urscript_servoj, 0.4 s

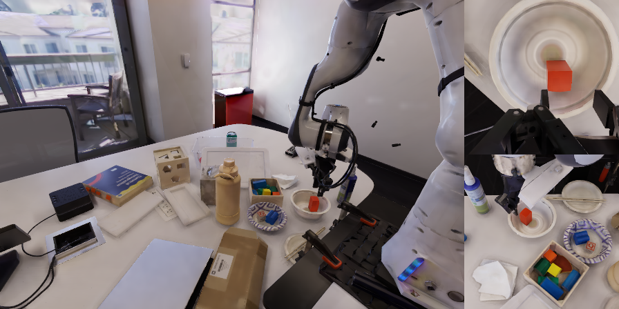R joints -13 34 -9 -144 47 175 62, 349 -217 101, -1 0 -100, 76 -66 0, 51. Camera 38 530 647, 65 -59 -48, -66 -75 2
servoj([-0.2317, 0.5917, -0.1541, -2.5064, 0.8223, 3.0574, 1.0830])
rq_move(107)

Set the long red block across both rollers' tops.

servoj([-0.3140, 0.6063, -0.0562, -2.5205, 0.8683, 3.1266, 1.0327])
rq_move(108)
